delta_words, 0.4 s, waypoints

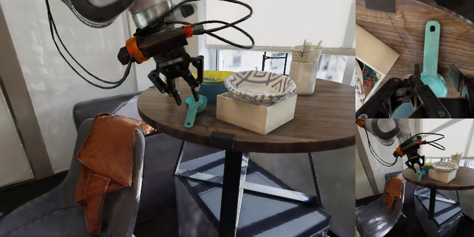R 16 154 513, 31 94 13, -92 26 30, 46. Camera 209, -2 37 93, 100 5 0

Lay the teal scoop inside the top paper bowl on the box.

R right 13 down 32 away 5 tipaway 0 open 1
